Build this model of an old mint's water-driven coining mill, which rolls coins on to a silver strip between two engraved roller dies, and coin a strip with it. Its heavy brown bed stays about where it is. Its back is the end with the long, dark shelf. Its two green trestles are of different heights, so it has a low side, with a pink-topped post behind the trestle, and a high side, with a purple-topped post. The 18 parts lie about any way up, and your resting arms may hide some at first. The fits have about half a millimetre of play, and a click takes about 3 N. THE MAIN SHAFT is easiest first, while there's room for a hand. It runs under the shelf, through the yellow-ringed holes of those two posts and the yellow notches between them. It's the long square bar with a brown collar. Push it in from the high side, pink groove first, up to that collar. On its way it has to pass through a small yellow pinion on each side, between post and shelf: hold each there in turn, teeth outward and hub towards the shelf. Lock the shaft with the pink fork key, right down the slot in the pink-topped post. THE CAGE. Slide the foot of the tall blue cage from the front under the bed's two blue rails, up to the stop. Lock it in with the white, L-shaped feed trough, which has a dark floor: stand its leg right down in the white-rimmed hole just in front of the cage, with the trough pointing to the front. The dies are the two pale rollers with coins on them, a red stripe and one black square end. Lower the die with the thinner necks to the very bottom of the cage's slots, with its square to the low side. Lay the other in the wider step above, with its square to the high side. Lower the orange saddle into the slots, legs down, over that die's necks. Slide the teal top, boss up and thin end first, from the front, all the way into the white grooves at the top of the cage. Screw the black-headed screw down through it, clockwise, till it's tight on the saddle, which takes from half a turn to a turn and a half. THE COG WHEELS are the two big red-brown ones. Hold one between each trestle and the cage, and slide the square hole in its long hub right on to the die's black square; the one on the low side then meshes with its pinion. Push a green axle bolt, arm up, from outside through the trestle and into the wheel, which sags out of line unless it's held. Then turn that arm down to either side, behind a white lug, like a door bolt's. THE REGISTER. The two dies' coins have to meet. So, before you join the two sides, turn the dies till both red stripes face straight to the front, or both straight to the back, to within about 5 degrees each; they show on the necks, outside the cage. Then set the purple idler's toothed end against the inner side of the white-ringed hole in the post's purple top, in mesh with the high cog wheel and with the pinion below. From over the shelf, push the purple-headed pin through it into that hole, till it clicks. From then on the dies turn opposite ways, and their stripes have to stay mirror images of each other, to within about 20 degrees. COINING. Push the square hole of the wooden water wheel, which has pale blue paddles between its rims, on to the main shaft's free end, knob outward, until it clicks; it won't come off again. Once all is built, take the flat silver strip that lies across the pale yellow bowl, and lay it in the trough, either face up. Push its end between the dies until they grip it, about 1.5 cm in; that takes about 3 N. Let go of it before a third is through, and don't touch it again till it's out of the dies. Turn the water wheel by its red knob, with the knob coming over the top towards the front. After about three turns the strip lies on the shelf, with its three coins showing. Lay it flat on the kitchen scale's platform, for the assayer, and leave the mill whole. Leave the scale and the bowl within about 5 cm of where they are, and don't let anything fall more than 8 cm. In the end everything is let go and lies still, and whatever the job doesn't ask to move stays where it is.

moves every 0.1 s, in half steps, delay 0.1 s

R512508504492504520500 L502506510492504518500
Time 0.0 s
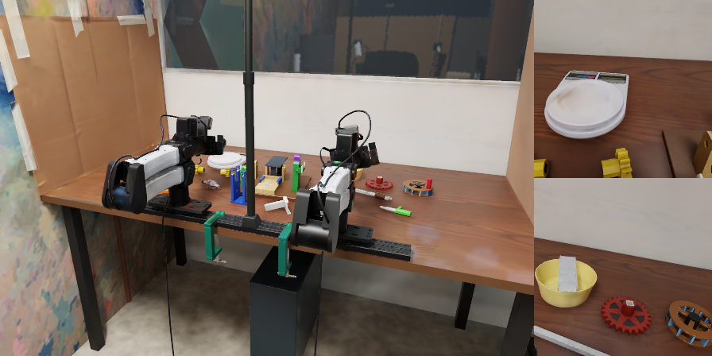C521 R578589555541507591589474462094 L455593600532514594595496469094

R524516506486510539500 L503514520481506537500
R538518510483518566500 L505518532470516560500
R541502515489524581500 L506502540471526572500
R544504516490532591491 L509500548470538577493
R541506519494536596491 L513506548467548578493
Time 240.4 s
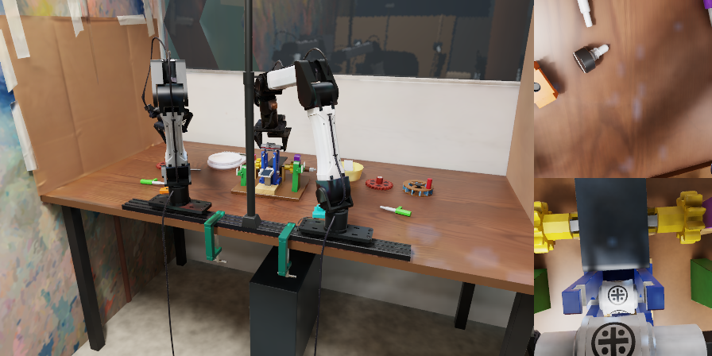C521 R510599592511595530595499469084 L422589596496597524543480588093

R501524497
R501528497498500501490
R501520497
R499518498
R500522500
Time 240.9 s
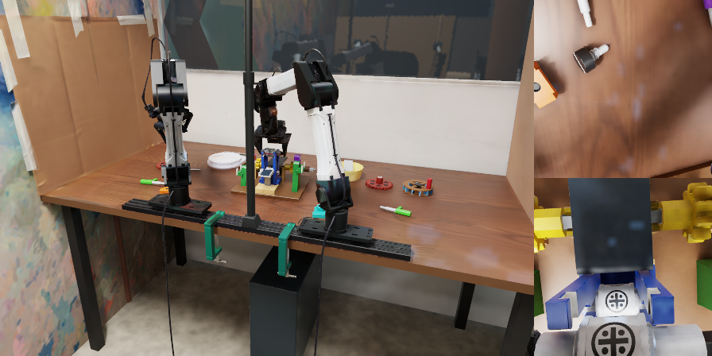C521 R510603592511595530595499469084 L422589596496597524543480588093

R501524497
R501520497
R500518500
R500520500
R501520497
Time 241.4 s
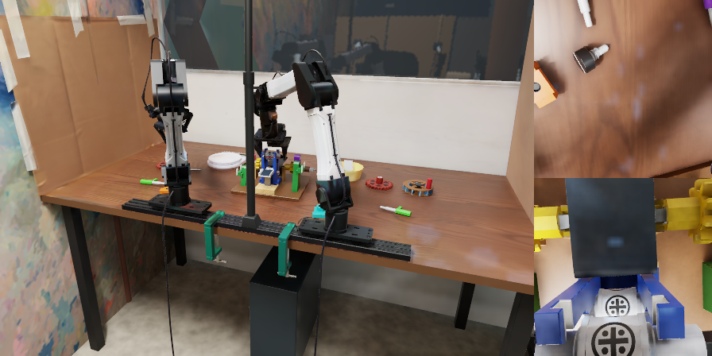C521 R510607592510595531595500469084 L422589596496597524543480588093

R502520499
R499518503498500501490
R499514503
R500512500
R501510497
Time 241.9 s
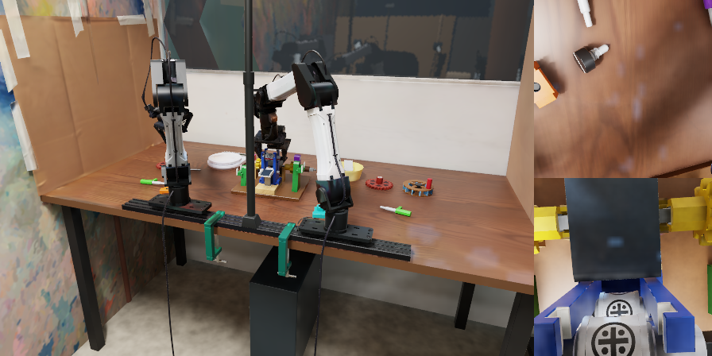C521 R509608592510594531595501469084 L422589596496597524543480588093

R500510500
R500510500
R500510500
R500508500
R500504500
hold
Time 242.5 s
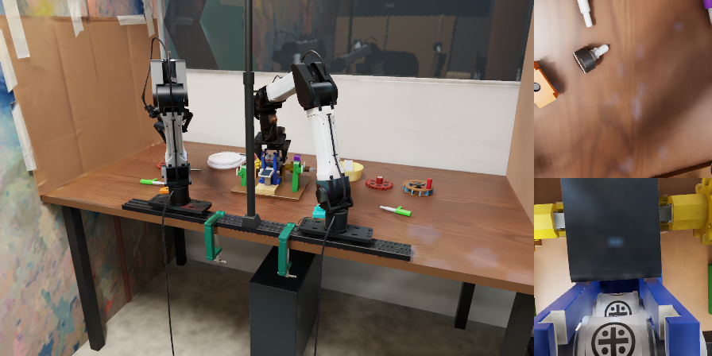C521 R510609592510595531595500469084 L422589596496597524543480588093

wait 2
R501506497
R501510496
R502514493
R502514493
R501512496
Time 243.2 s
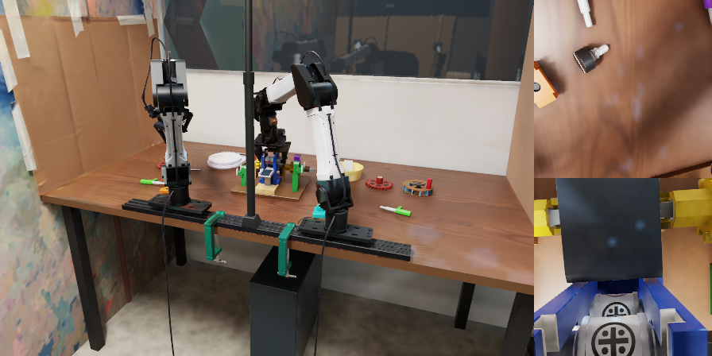C521 R510611592510595530595500469084 L422589596496597524543480588093

R501510497
R499506498
R500504500
hold
hold
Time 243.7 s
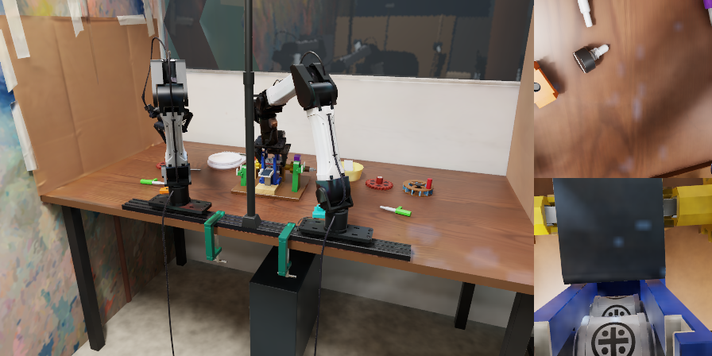C521 R510613592510595531595500469084 L422589596496597524543480588093

hold
hold
R500502500500500500514
R500502500500500500511
R500502500500500500509
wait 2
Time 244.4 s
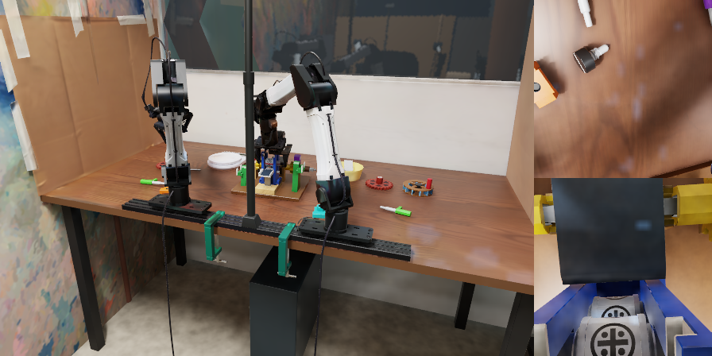C521 R510613592510595530595500469093 L422589596496597524543480588093

hold
R497482497503500501500
R493464492
R491446486
R486424486506500504500
R483414493511500507500
R486412497511500507500
R488426502513500506500
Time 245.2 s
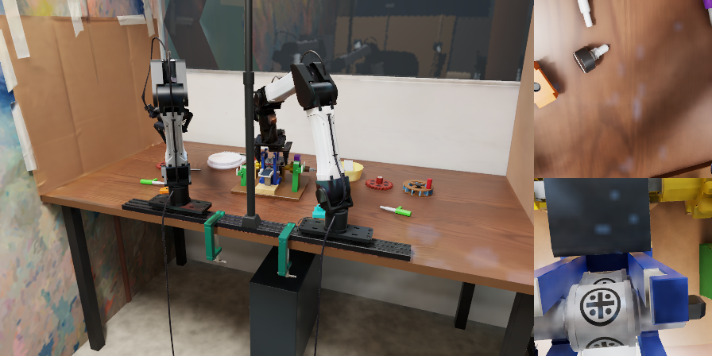C521 R510609588512596525595496469093 L422589596496597524543480588093

R488442507513500506500
R489452506511500507500
R492454507511500507500
R490454508511500507500
R490454508511500507500
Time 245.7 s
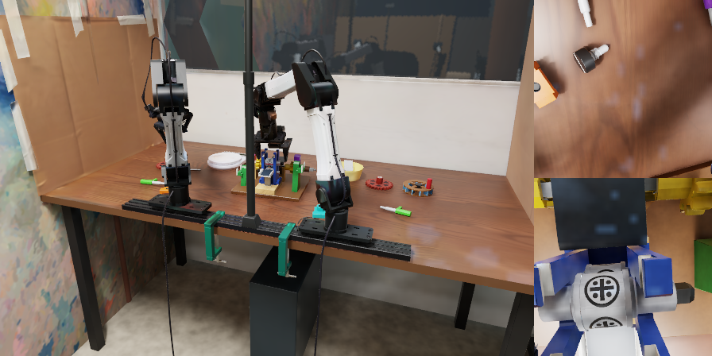C521 R509607587512596526595497468093 L422589596496597524543480588093

R492460507510500505500
R494474502507500502500
R498492501
R502502499
R504502501
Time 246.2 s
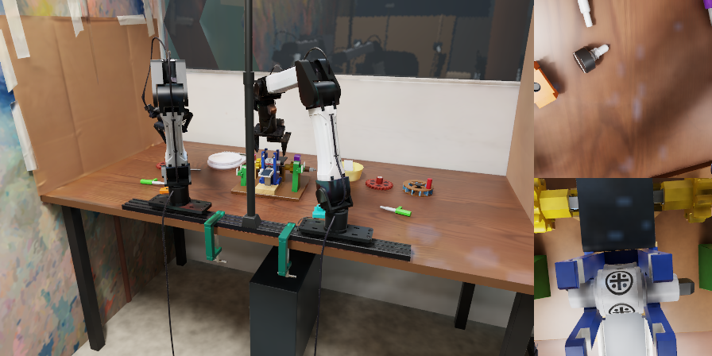C521 R508601588509595530595501468093 L422589596496597524543480588093

R504502501
hold
hold
hold
hold
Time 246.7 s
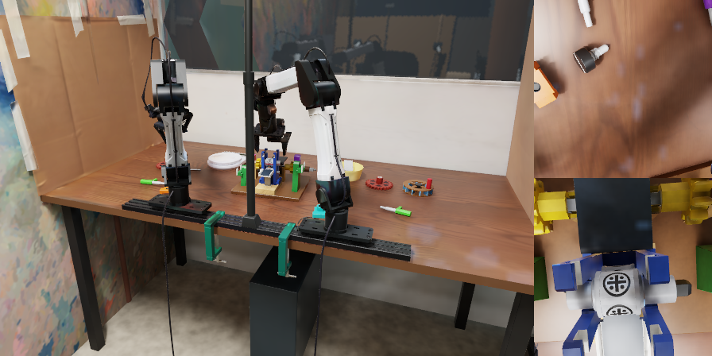C521 R508601588510595531595500468093 L422589596496597524543480588093

R498476482492498513500 L491524476490484497500
R495448463486498526500 L481548454482468492500
R484410444480498550500 L472580423470446487475
R474382435478498568500 L469596407464432483475
R471384425469500579500 L475606420469436486478
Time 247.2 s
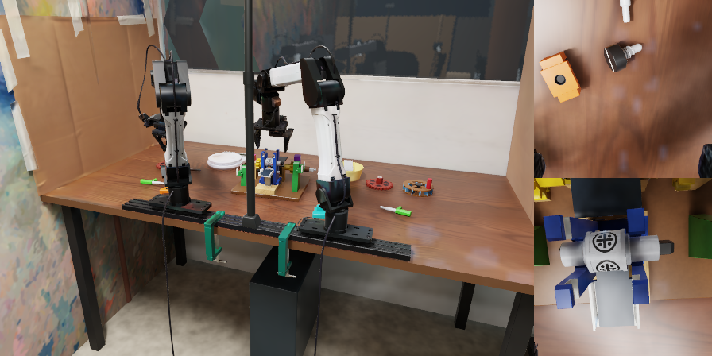C521 R509593581500598522594507468093 L418598589497599513526489596075

R464400417462498584500 L483610436474444488489
R465448427460498576500 L493598462485464493494
R469482439461498567500 L499582475490478495500
R488536449463496550493 L501550485496488499500
R506578451464496534493 L502526489496492499500
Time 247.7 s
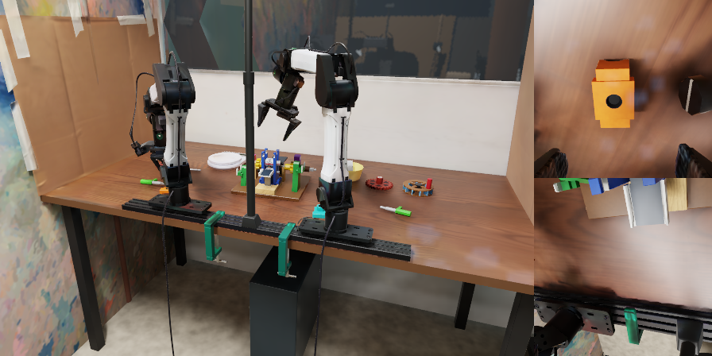C521 R508579568462592504583536458092 L415617579501600500499500600058

R526606459474494516493 L501510491496494499500
R540616462484492504500 L500508494
R559610451498486490495 L500508494
R574600441510482480500 L501506496
R591582427520476467500 L501506496
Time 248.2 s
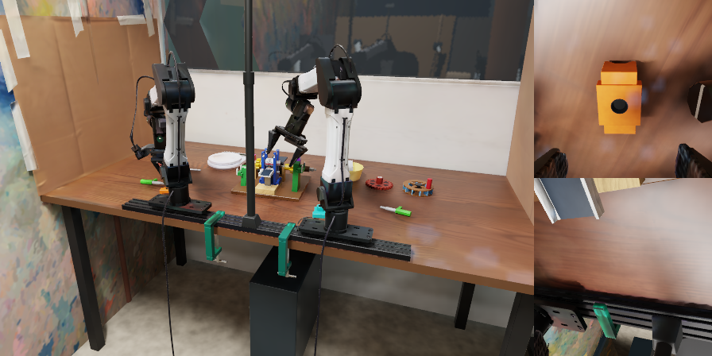C521 R515600560459591491583533454081 L415618579502600498497502600058

R600572419528474460500 L501504496
R606562411534470454500 L501504497
R609558407535468451500
R607558414535468449500
R603562420535470449500
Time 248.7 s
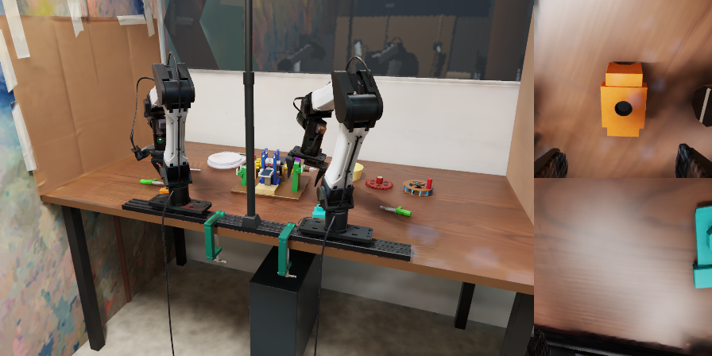C521 R534612542484598509594518473081 L415619578501600498496502600058

R578568446524476460500
R557570471514484469500
R534554488501490480500
R522538484495492487500
R511522490495494493500
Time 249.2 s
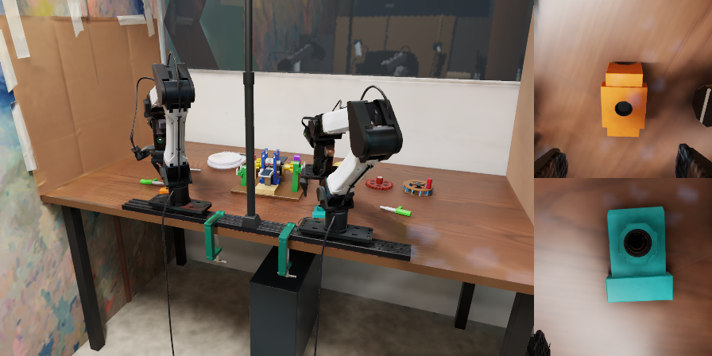C521 R546620535502597526599502484081 L415619578501600498496502600058

R507520489494496496500
R504520488493496498500
R502520489493496498500
R501516491496496499500
R500510494
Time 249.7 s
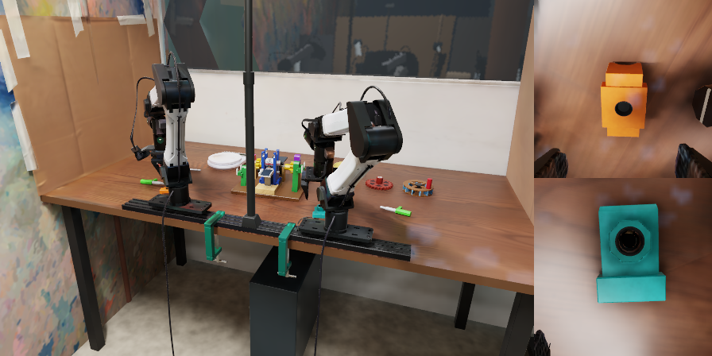C521 R547622534504597525599500485081 L415619578501600498496502600058

R501506496
hold
hold
hold
R500524500494502502500 L501522497502502499500
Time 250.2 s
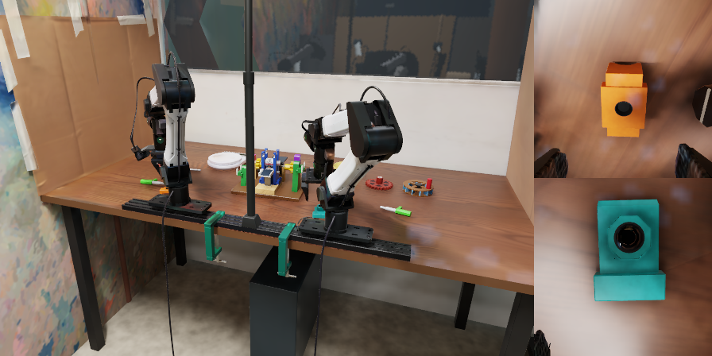C521 R547623534504597524599499487081 L415619578501600498496502600058

R503542501490504502500 L503540497
R504546494487502500500 L507542491501502497500
R502540495492502501500 L505536492
R500532500 L505530496
R501528502 L504526499
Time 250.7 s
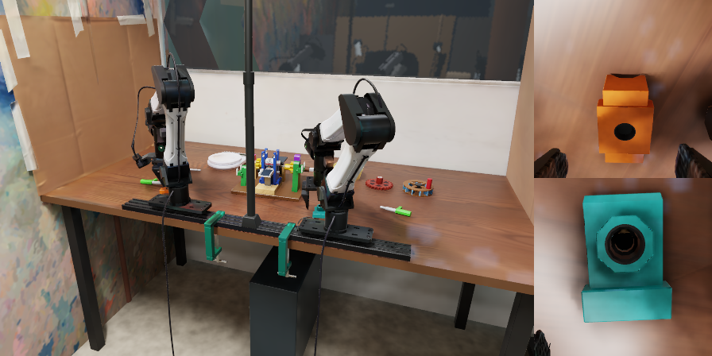C521 R548630534504598520599499485081 L415626578501600499496501600058

R500522500 L504522499
R499518498 L504518499
R499516503 L503516501
R498516505501498502500 L501514504502502499500
R498514505 L501514504
